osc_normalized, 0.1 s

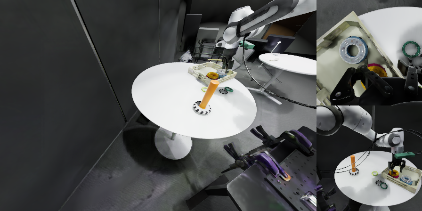R 699 -259 101, -14 -22 -96, -83 55 -1, 74. Camera 278 509 437, 63 -29 -72, -42 -91 1

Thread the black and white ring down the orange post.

[-0.065, 0.063, 0.000, -0.063, 0.020, 0.089, -0.82]
